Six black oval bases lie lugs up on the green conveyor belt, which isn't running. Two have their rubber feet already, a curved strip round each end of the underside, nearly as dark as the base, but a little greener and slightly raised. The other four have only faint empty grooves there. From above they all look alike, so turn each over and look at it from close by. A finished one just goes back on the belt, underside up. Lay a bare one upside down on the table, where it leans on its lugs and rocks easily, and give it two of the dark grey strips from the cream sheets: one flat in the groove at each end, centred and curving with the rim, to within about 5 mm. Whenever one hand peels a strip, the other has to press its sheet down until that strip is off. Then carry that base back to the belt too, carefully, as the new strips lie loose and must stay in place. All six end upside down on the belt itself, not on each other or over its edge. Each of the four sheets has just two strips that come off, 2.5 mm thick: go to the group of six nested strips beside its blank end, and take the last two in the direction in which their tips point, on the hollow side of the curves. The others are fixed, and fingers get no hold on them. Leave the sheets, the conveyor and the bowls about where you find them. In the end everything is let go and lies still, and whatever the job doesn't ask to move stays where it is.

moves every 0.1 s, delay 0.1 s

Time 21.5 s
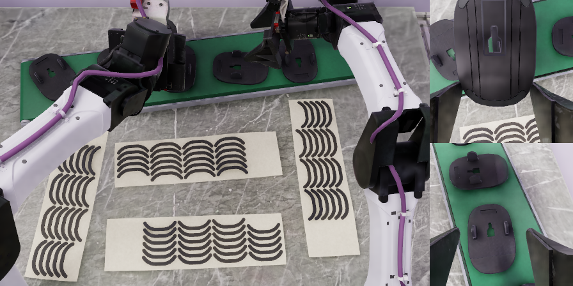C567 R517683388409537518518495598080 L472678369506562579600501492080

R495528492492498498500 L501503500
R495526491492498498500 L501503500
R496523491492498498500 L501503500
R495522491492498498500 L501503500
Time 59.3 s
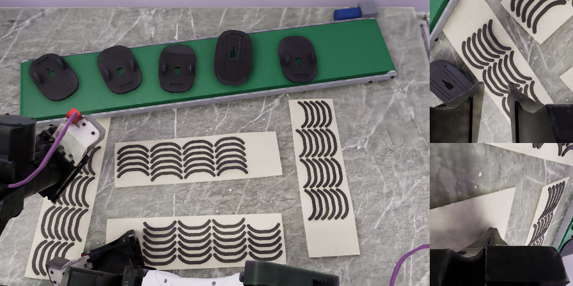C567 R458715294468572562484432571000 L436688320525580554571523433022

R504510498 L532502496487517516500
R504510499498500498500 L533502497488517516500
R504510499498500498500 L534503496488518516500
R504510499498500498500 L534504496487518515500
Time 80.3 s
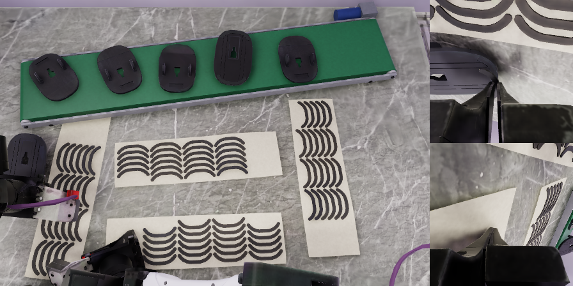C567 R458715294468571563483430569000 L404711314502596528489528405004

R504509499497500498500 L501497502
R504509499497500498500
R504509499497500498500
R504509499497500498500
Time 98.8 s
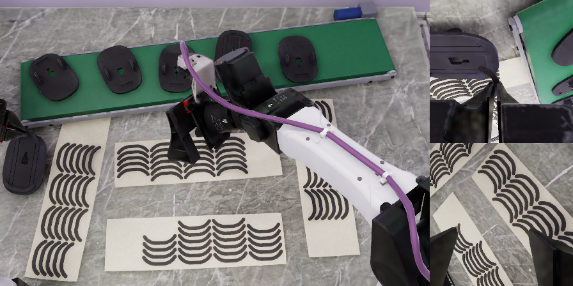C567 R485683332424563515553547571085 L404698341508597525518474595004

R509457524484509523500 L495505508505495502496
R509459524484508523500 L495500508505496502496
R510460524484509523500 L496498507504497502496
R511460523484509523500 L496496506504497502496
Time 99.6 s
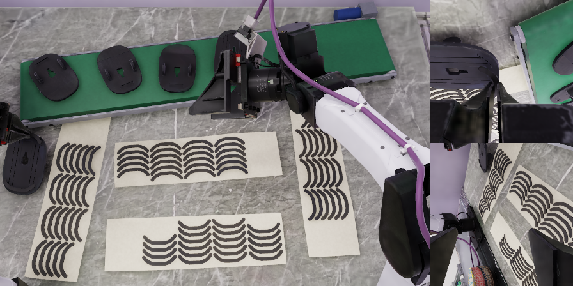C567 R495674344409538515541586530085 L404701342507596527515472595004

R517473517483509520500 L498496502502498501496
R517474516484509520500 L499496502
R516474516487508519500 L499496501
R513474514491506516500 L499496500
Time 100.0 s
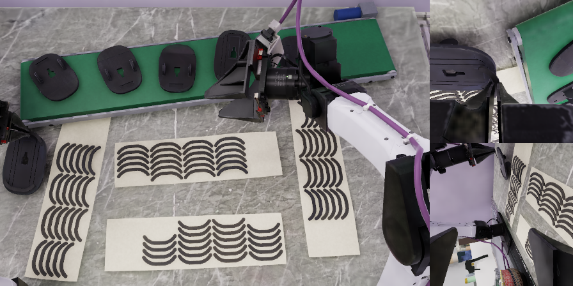C567 R500673348405527518528596505085 L403701343507596528513471595004

R511475512494505514500 L499496500
R510476510496504512500 L499496500
R510478509497504510500 L499496500
R511480510497505509500 L500497500
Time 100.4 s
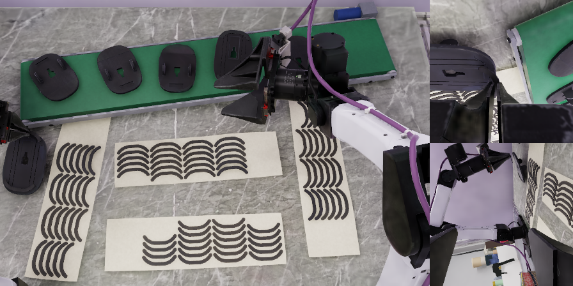C567 R503672350404518521516598491085 L403701343506596528513471595004

R510481509499504507500
R509482508500504507500
R509483508500503507500
R508483506502503505500
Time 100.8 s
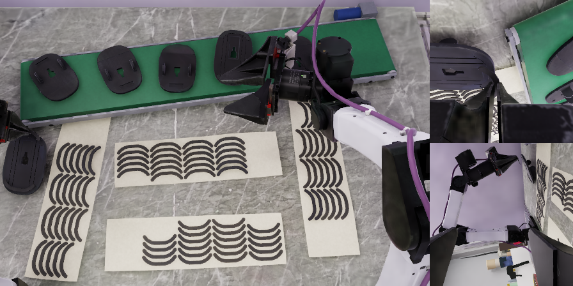C567 R505672352404513523510598484085 L403700343506596529513470595004

R507483506503502504500
R506482505505502503500
R505483504506502502500
R505484504506502502500
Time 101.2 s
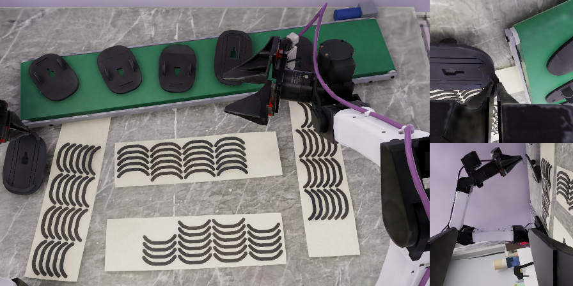C567 R505672352403511523507598480085 L403700343506596529513470595004

R505485504506502501500
R504486504506501501500
R503487503505501501500
R501487501505500501500
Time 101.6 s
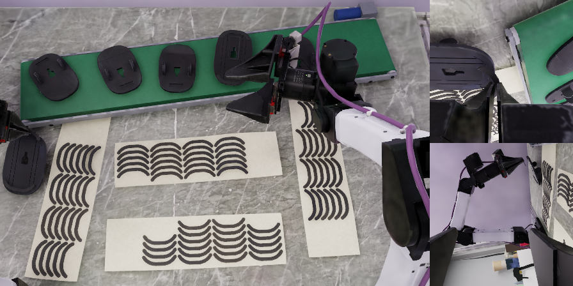C567 R506671353404510525506598482085 L403700343506596529513470595004

R500488500504500501500
R500489500503500500500
R500490500
R500493500
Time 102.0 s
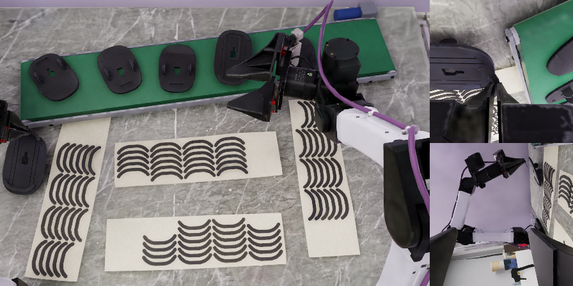C567 R507669353404509525505599484085 L403700343506596529513470595004

R499498501
R499501502
R499502502
R499502501
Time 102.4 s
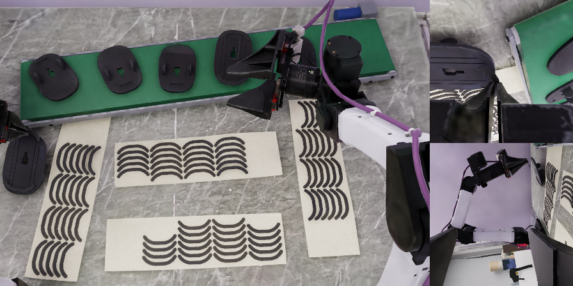C567 R507667353404509525505599486085 L403701343506596529513471595004

R500503500
R500504500
R500503500
R500503500
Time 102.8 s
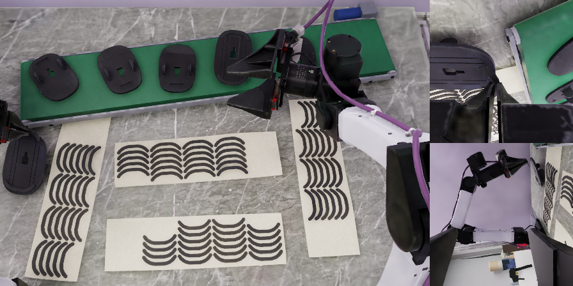C567 R507667353404509525506599486085 L403701343506596529513471595004

R500502500
R500502500
R500502500
R500502500
R500502500 L499501500
R500502500 L499502500
R500502500 L499505500499501500496
R500502500 L499507500
R500502500 L499509500498502500496
R500502500 L499512500
R500502500 L500512500497502500496
R500502500 L500512500497502500496
R500502500 L499511500
L499509500
L498508501
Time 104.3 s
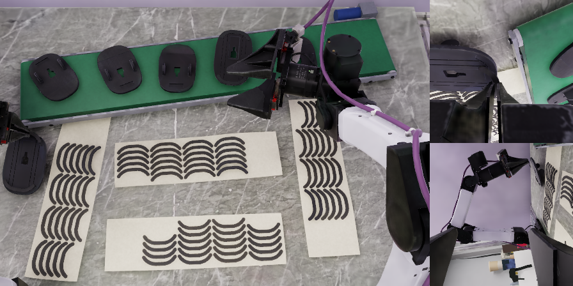C567 R507667353404509525506599486085 L403702343506596527513472595004

L499508501
L499507501
L499503502
L499500502
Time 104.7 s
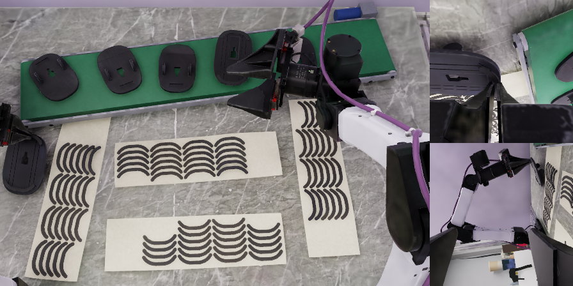C567 R507667353404509525506599486085 L403704342507597525514474596004

L498498503
L499498502
L499499502
L500499502
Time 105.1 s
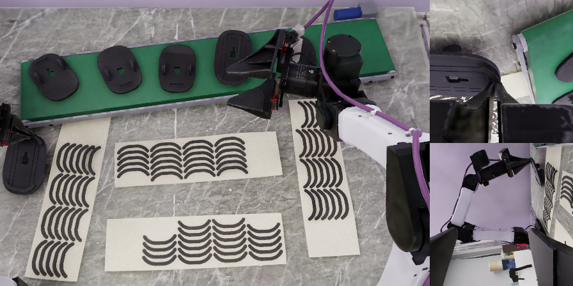C567 R507667353404509525506599486085 L403704343506597525515474595004

hold
hold
hold
L499499500500499500514
L500499500500499500512
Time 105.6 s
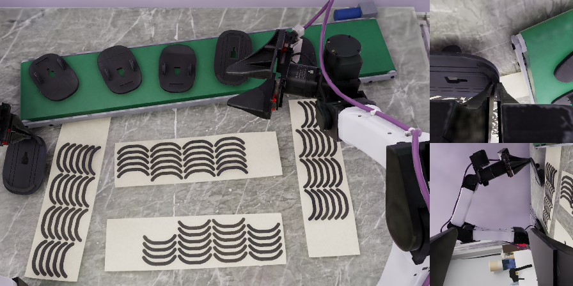C567 R507668354404509525506599486085 L403704343506596526515474595005

L500499500500499500511
hold
hold
hold
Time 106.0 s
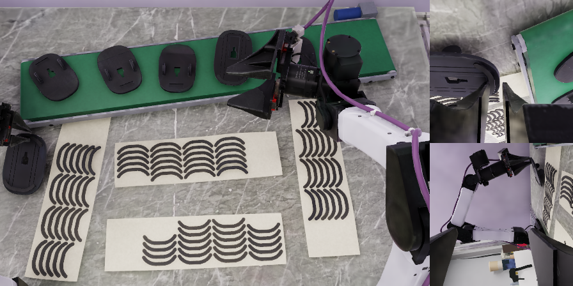C567 R507668353404509525506599485085 L403704343506596526515474595016

L500497501501499500500
L500494501502500500500
L499487502504500501500
L499480503507500502500
L499467504510500503500
L499456505514500504500
L500447508515501507500
L501444510514503509500
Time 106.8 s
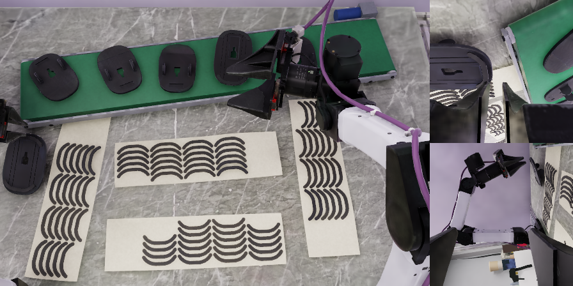C567 R507668353404509525506599485085 L402697344503594533515467593016

L502448517510507513500
L506454520505510517500
L509467523500514521540
L508480523496516523540
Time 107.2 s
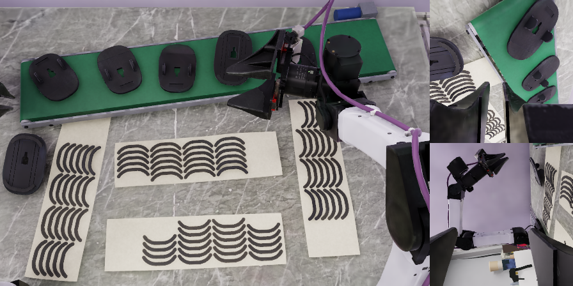C567 R507668353404509525506599485085 L402680352494588546524456587022

L505497523492516525540
L502506523491515526525
L501508523492515527520
L500506525493515528508
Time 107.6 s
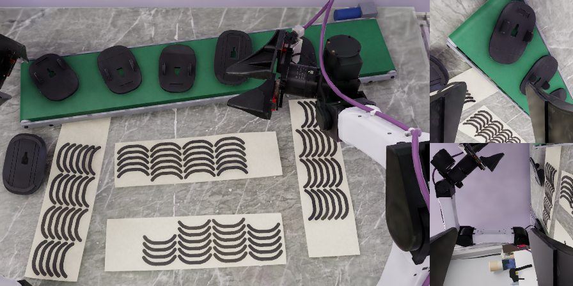C567 R507668353404509525506599485085 L406676361482586547546465582074

L499507527494516528500
L499510529495516528500
L499517529496515527500
L498519528498514525500
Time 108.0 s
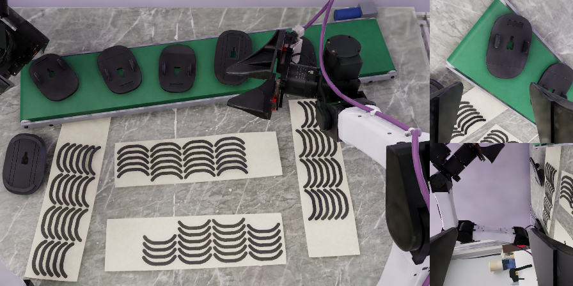C567 R507668353404509525506599485085 L408679370469583546564483574079

L497516525499511521500
L497513521501508516500
L497513516501506512500
L498513513501504510500
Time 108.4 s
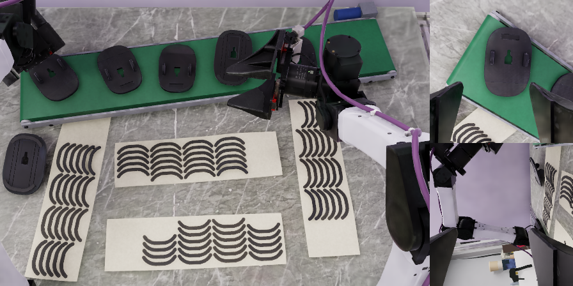C567 R507668353404509525506599485085 L408684376460578549574495567079

L499515510499504508500
L501519506498503507500
L501520504497503506500
L501516502498503505500
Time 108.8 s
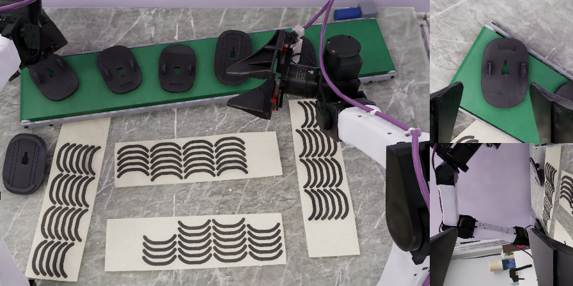C567 R507668353404509525506599485085 L407686379458575551576498566079

L502515502498502504500
L502516502498502503500
L502516501498502503500
L502515500498502503500
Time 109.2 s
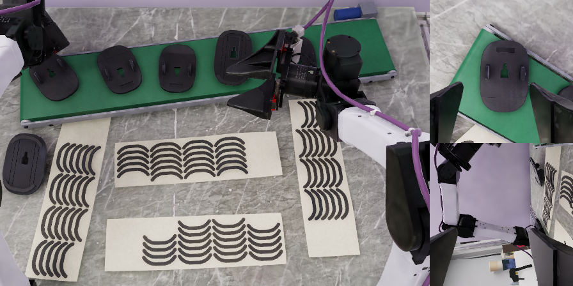C567 R507668353404509525506599485085 L407687380457574552576499565079

L502512499498502503500
L502511499498501503500
L502510498498501503500
L502511498498501502500
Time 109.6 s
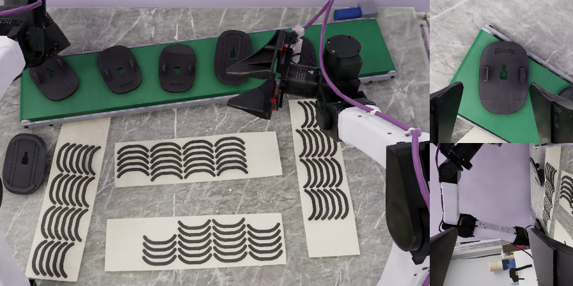C567 R507668353404509525506599485085 L407688381457574552576499565079

L502510498498501502500
L501506499
L500502500
hold
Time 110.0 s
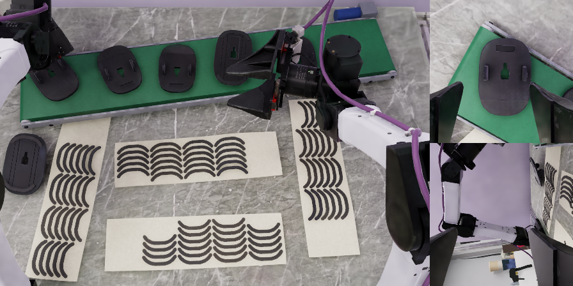C567 R507668353404509525506599485085 L408691381456574551577502564079

hold
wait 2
L500501501
L499502504502500500500
L497505508503501500500
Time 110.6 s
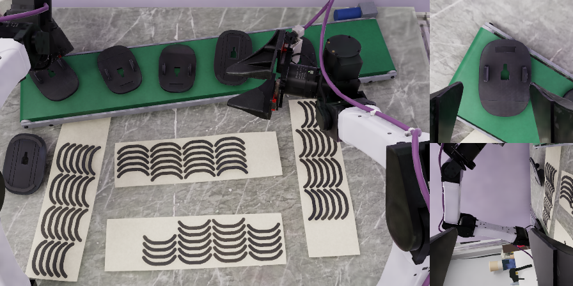C567 R507668353404509525506599485085 L408691381456574551577502564079

L496508512505501500500
L496509512504501500500
L495510511
L495510507
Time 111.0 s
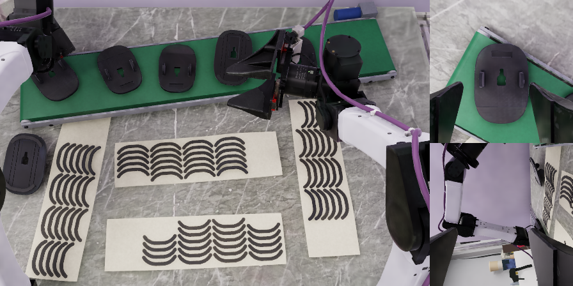C567 R507668353404509525506599485085 L408693383456572554578500563079

L496510504500500499500
L497510502499500499500
L497511502498500499500
L496513501497499499500
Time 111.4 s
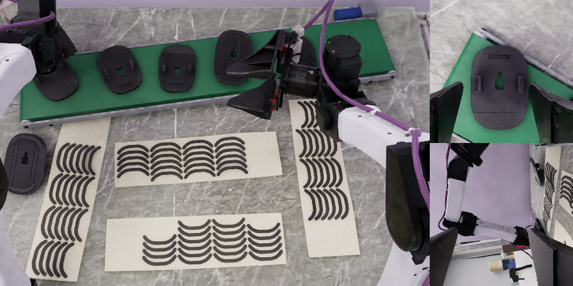C567 R507668353404509525506599485085 L408696384456572554578501563079

L496514501497499498500
L496514501
L496511501499499498500
L497507502
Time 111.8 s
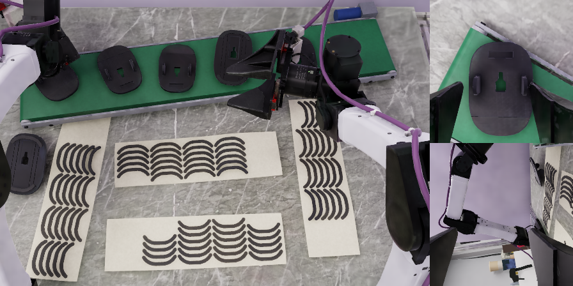C567 R507668353404509525506599485085 L408701383456574551578503563079

L497507502
L497509501
L497511500
L497511500
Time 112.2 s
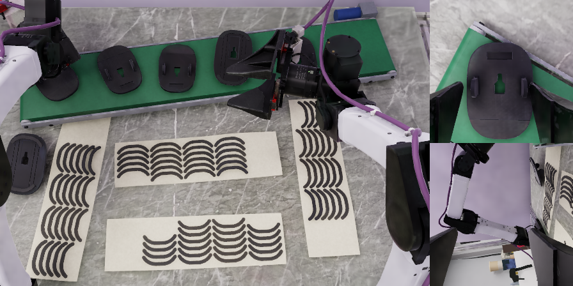C567 R507668353404509525506599485085 L408703384456574551578503563079

L497509501
L497507502
L497506501
L497505500
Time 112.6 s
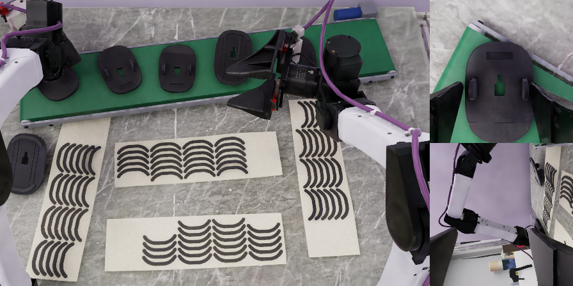C567 R507668353404509525506599485085 L408704384456573552578503563079

L498505500
L498505499
L498505499
L498505499
L498505499
L498505499
L499505498
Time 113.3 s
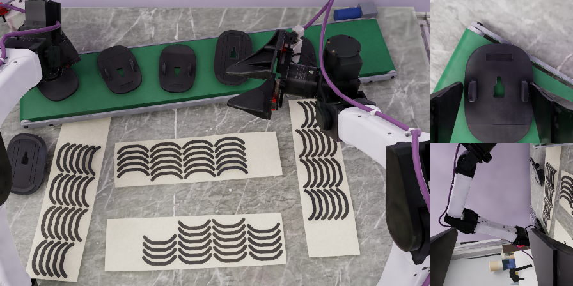C567 R507668353404509525506599485085 L407704384456573552578502563079

L499504498
L499504498
L500504498
L500504498
L500504498498500500471
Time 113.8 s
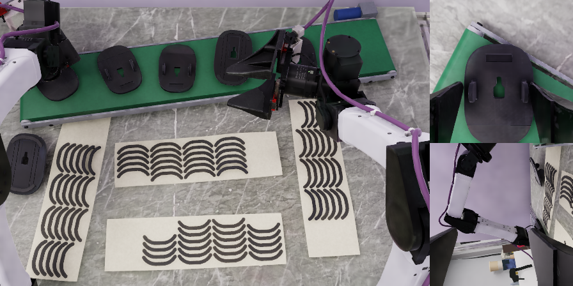C567 R507668353404509525506599485085 L407704384457574552578501563079

L499504498498500500471
L499504496497500501479
L498504495497500501486
L498504495497500501486
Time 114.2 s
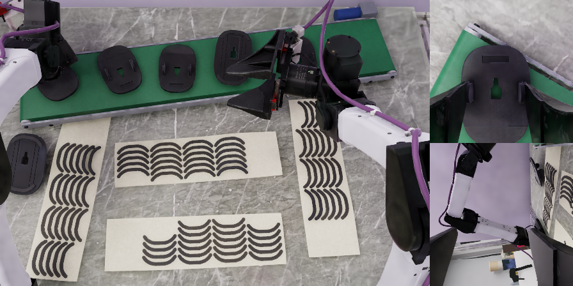C567 R507668353404509525506599485085 L408704385458573553578500563064

L498504495497500501486
L498499495
L498495496499500501490
L498482496502500501490
L498469497505500501490
L498454498508500501490
L498440498511500501490
L499438500512500501490
L504428503516501499490
L509423505518501497490
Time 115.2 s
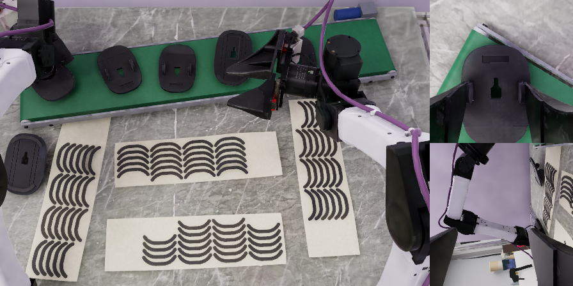C567 R507668353404509525506599485085 L406700384457573554577499563064

L519427501519502491490
L529430498520503485490
L538438495520504478490
L545444493520505474490
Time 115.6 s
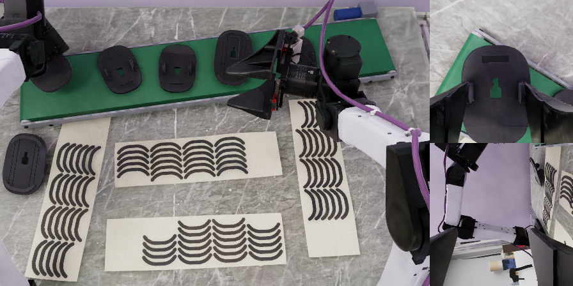C567 R507668353404509525506599485085 L409689382462570560577487563064

L550450493520506472490
L553452494521506471490
L555450497523507470490
L556447500525507470490
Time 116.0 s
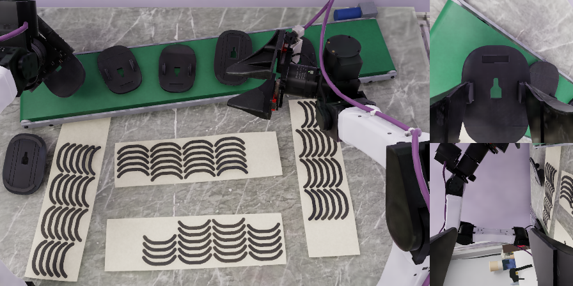C567 R507668353404509525506599485085 L418687377480573565571465561064

L557445501526507469490
L556443502526507469490
L557443502527507469490
L557442501527507469490
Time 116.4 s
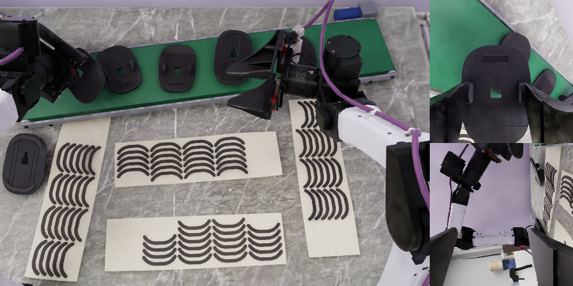C567 R507668353404509525506599485085 L430685373499569572560442556064

L556441500527507469490
L544441504524506476490
L543440504525506476490
R494499502 L544440502526506475490
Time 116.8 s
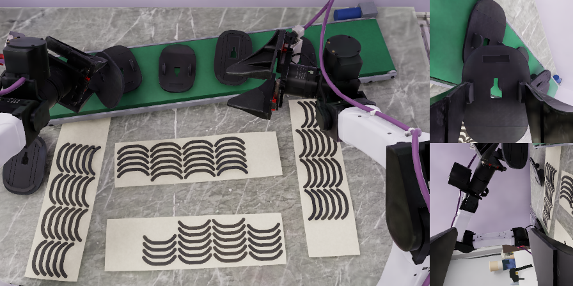C567 R507668353404509525506599485085 L442684370516560578544425549064

R488499504 L550443496526507472490
R476498508 L551442495526508471490
R468496511 L547439498527507473490
R463492512 L541437500526506475490
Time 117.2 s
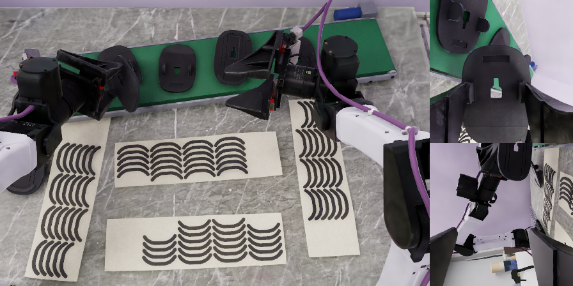C567 R505669355404510526506598484085 L452685367528549582528414542064

R474490508 L531439502523505482490
R479490508 L527444502521505484490
R483492507 L524451501519505486490
R481492507 L524458498517505487490
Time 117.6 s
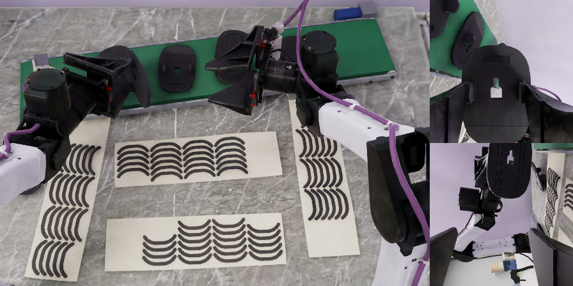C567 R497669357404510525506599484085 L458679367535535587514406533064

R480493504 L524463497515506488490
R482493504 L522464497515506489490
R484493504 L520463497515505490490
R487493504 L518463498514505492490
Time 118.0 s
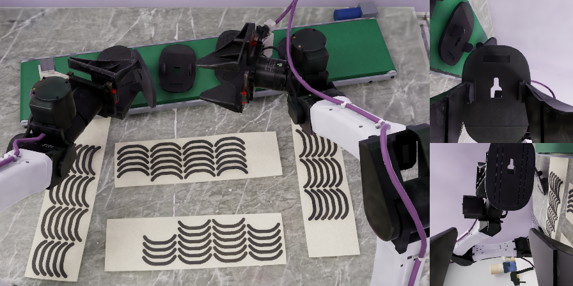C567 R493668358404510525506599485085 L461679366538529588506404529064

R487494502 L520463497514505492490
R486493501 L520464497514505491490
R487493501 L519466496513505492490
R489493501 L516467497512504493490
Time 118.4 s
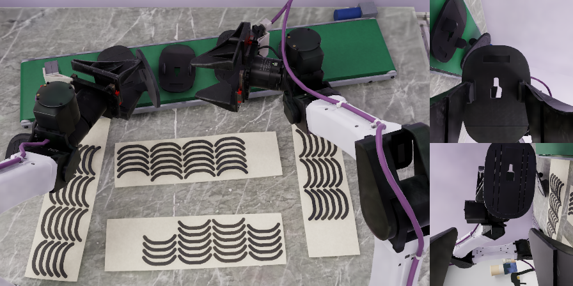C567 R491669358404510526506599484085 L464679365540525588502404526064

R492493502 L513465498512504495490
R494493502 L512464499512504496490
R494493502 L511466498512504496490
R494493502 L511467498511504497490
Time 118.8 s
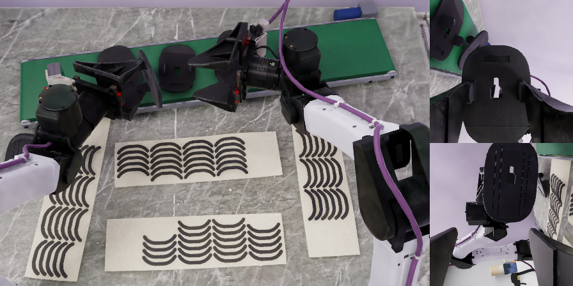C567 R490668358404510526506599484085 L465678365541522588500403525064

R494494501 L510469498510504497490
R496497499 L508475498508503498490
R498500499 L504478499506502498490
L502482500505501499490
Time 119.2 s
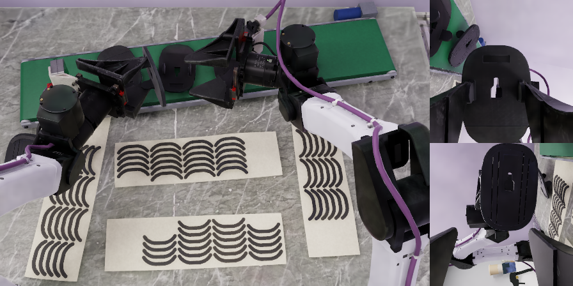C567 R489667358404509525506599486085 L467674365544517588498402520064

L500486501503500499490
L500492502
L500497502
L500500502
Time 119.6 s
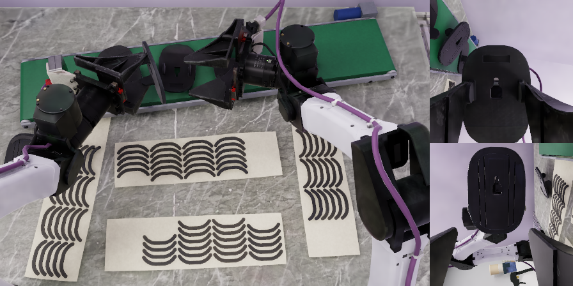C567 R488667358404510525506599485085 L467670364545513588497401516064

hold
L499502501
L499502501
L499503501
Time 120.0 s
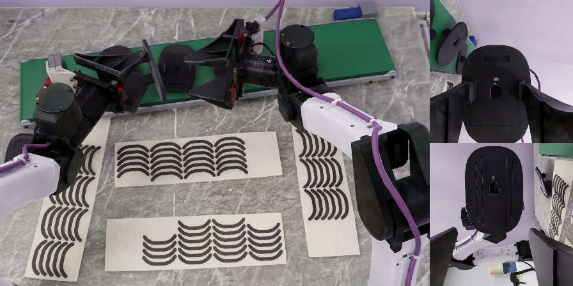C567 R488667358404510525506599485085 L468670365545512588497401515064

L499503500
L499504500
L499503500
L499502500
hold
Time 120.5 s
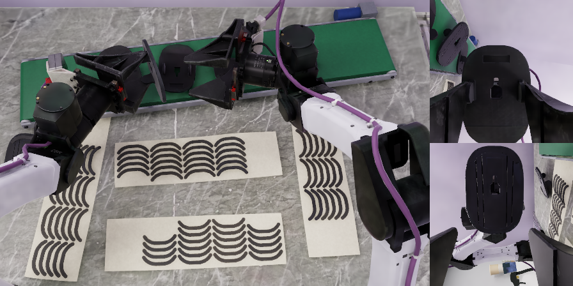C567 R488667358404510525506599485085 L468670365545513588497401516064

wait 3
R498500497
R496499494
R489499484
R483498473
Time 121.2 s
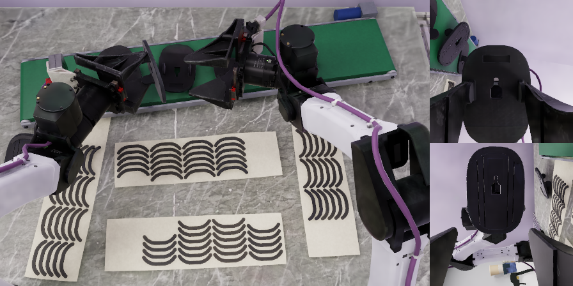C567 R488667358404510526506599485085 L468670365545514588497401517064

R478498465501498500500
R478491463502498501500
R486482475505499502500
R492481483506499503500
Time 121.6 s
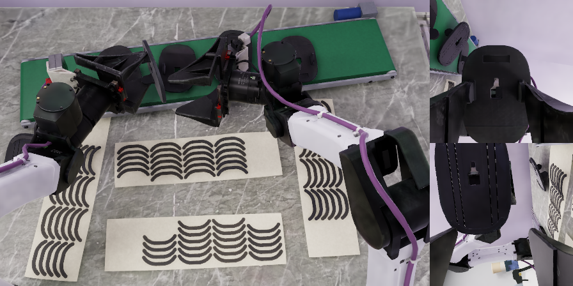C567 R481671350403513522509598481085 L468670365545514588497401517064

R495484489505498502500
R496489493504497502500
R494491496503497502500
R493492501503498502500
